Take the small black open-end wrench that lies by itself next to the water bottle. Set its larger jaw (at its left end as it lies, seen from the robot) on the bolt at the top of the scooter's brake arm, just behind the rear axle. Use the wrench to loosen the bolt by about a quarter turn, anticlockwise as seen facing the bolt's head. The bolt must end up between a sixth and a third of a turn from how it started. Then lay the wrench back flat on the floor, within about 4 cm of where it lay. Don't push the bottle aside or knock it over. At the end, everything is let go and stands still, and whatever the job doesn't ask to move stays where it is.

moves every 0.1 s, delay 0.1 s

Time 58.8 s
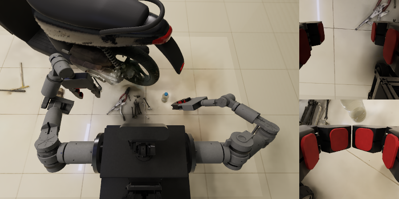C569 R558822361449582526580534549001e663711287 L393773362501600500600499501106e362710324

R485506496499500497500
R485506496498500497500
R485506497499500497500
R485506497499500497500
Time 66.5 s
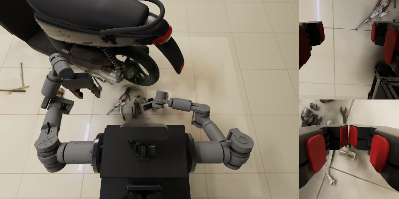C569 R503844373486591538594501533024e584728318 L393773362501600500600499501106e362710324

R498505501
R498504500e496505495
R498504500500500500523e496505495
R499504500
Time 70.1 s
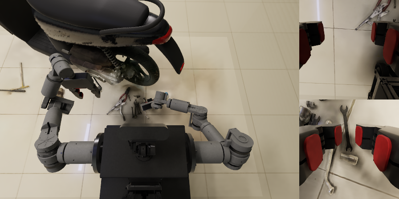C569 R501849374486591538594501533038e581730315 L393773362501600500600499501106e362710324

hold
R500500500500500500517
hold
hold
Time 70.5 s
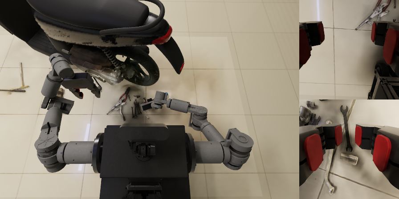C569 R501849374486591538594501533024e581730315 L393773362501600500600499501106e362710324

R500500500500500500517
hold
hold
R501500500500500500517
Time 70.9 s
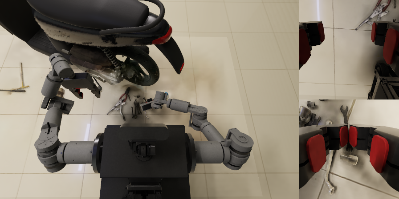C569 R501849374486591538594501533025e581730315 L393773362501600500600499501106e362710324

hold
hold
R500500500500500500517
hold
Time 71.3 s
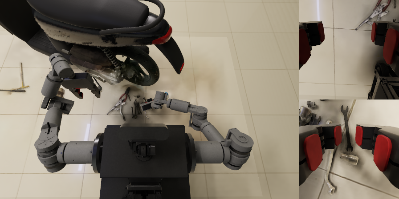C569 R501849374485591538594501533037e581730315 L393773362501600500600499501106e362710324

hold
R500500500500500500517
hold
hold
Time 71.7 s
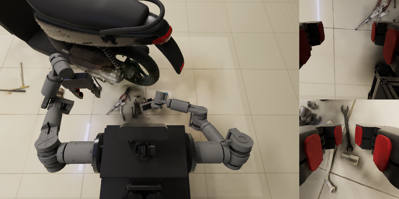C569 R501849374485591538594501533024e581730315 L393773362501600500600499501106e362710324

R499500500500500500517
hold
hold
R500499500500500500518
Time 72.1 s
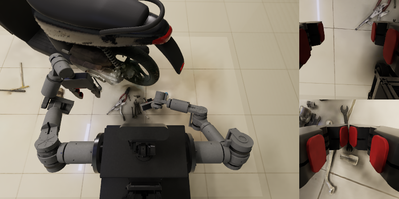C569 R501849374486591538594501533024e581730315 L393773362501600500600499501106e362710324

hold
hold
R500500500500500500517
hold
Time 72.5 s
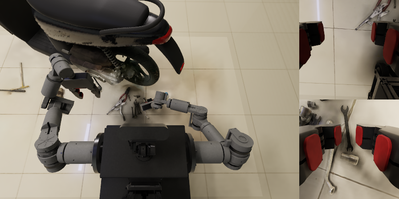C569 R501849374485591538594501533038e581730315 L393773362501600500600499501106e362710324

hold
R500500500500500500518
hold
hold
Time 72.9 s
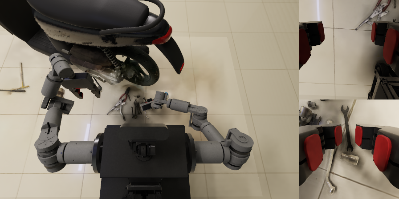C569 R500849374485591538594501533024e581730315 L393773362501600500600499501106e362710324

R500500500500500500517
hold
hold
R500500500500500500517
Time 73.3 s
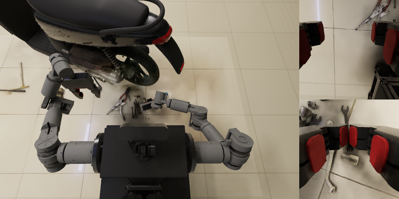C569 R500849374485591538594501533025e581730315 L393773362501600500600499501106e362710324

hold
hold
R500500500500500500517
hold
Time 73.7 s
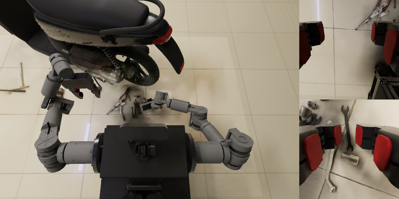C569 R500849374485591538594501533037e581730315 L393773362501600500600499501106e362710324

hold
R500500500500500500518
hold
hold
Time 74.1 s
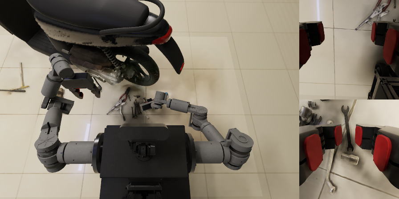C569 R500849374485591538594501533024e581730315 L393773362501600500600499501106e362710324

R500500500500500500517
hold
hold
R500500500500500500517
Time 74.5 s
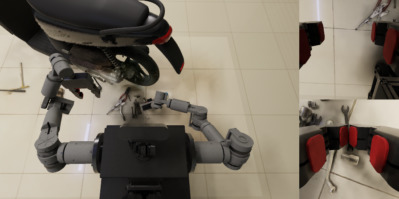C569 R500849374485591538594501533025e581730315 L393773362501600500600499501106e362710324

hold
R499501500
R499501500500500500518
R500501500
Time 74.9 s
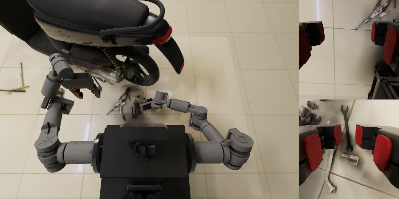C569 R501849374486591538594501533037e581730315 L393773362501600500600499501106e362710324

R500502500
R499502500500500500517
hold
R499502500
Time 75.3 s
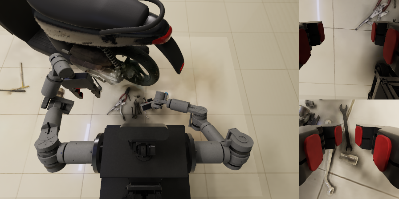C569 R501850374486591538594501533024e580730315 L393773362501600500600499501106e362710324

R500502500500500500517
hold
R500502500
R500502500500500500517
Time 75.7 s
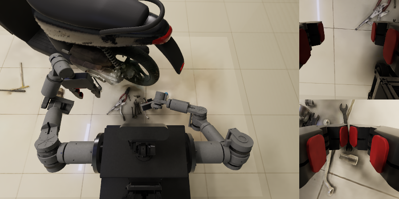C569 R501850374486591538594501533025e580730315 L393773362501600500600499501106e362710324

R499502500
hold
R500502500500500500517
hold
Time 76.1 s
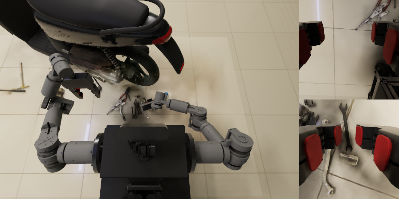C569 R501851374486591538594501533037e580730314 L393773362501600500600499501106e362710324

R500502500
R500502500500500500517
hold
R500502500
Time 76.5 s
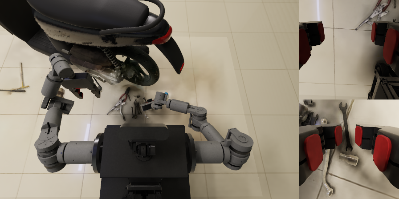C569 R501852374486591538594501533024e580731314 L393773362501600500600499501106e362710324

R500502500500500500517
hold
R499501500
R499502500500500500518
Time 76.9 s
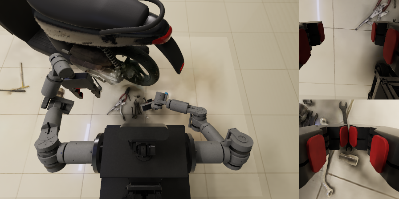C569 R501852374486591538595501533024e580731314 L393773362501600500600499501106e362710324

R500502500
Re498496502
R500502500500500500517e498496503
R500502500
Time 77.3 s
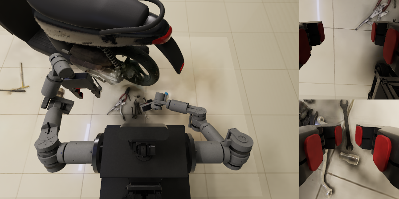C569 R501853373486591538594501534037e579730314 L393773362501600500600499501106e362710324

R499501500
R499501500500500500517
R500502500
R500502501500500500509
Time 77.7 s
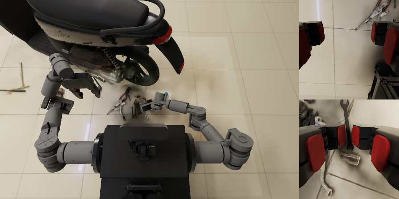C569 R501854373486592538594501533030e579730314 L393773362501600500600499501106e362710324

R500502500
R499502500
R500502500500500500509
R500500500
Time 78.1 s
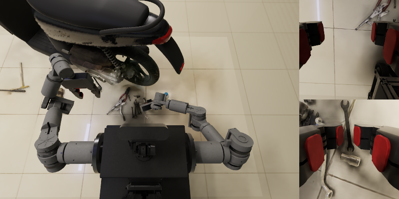C569 R500854374485591538594501533023e579730314 L393773362501600500600499501106e362710324

R500500500500500500518
hold
R501500500500500500509
R501499500
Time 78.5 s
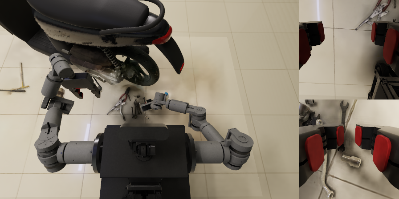C569 R500853374485591538594501533032e579730314 L393773362501600500600499501106e362710324

hold
R500500499500500500509
hold
hold
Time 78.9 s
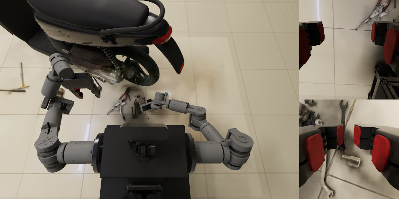C569 R500853374485591538594501534027e579730314 L393773362501600500600499501106e362710324

R500500500500500500517
hold
hold
R500500500500500500518
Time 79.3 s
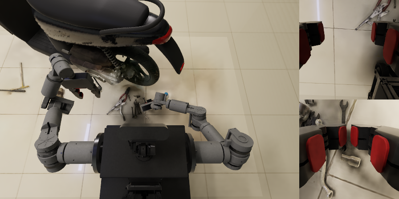C569 R500853374485591538594501534029e579730314 L393773362501600500600499501106e362710324

hold
R500500500500500500507
R500500500500500500514
hold
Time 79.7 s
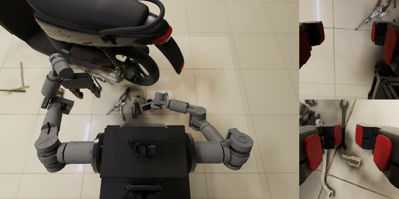C569 R500853374485591538594501534034e579730314 L393773362501600500600499501106e362710324

R500500500500500500508
R500500500500500500515
hold
R500500500500500500508
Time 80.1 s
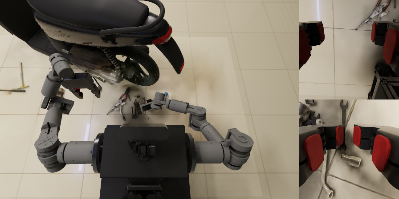C569 R500853374485591538594501534025e579730314 L393773362501600500600499501106e362710324

R500500500500500500515
hold
R500500500500500500507
R500500500500500500514
